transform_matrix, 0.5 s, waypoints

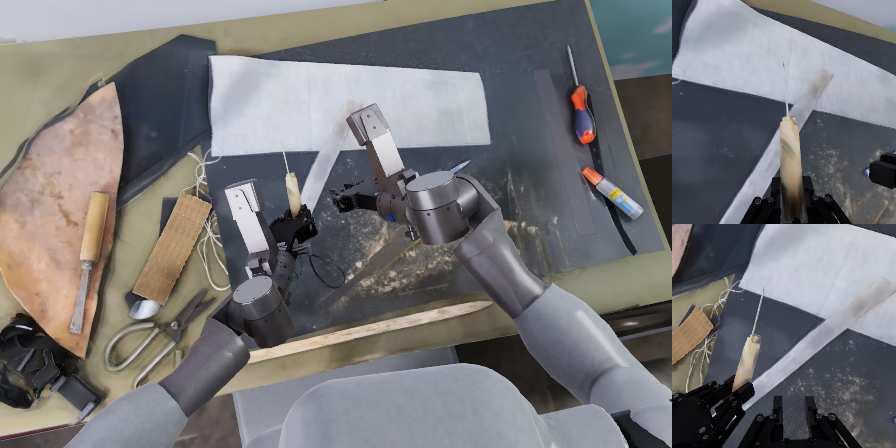R 417 -51 155, 41 41 -81, 29 -90 -32, 20. L 407 30 116, 67 -31 -68, -6 -93 37, 19. Camera 108 28 1301, 22 -5 -97, -21 -98 0
right matrix: 0.868 0.285 0.406 0.417 0.103 -0.904 0.414 -0.051 0.485 -0.317 -0.815 0.155; gripper: 0.020
left matrix: 0.743 -0.056 0.667 0.407 0.209 -0.928 -0.310 0.030 0.636 0.370 -0.678 0.116; gripper: 0.019

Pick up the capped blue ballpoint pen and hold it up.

right matrix: 0.565 0.806 0.176 0.430 0.705 -0.582 0.405 -0.129 0.429 -0.105 -0.897 0.138; gripper: 0.019
left matrix: 0.776 -0.092 0.624 0.453 0.070 -0.971 -0.230 0.188 0.627 0.222 -0.747 0.118; gripper: 0.005
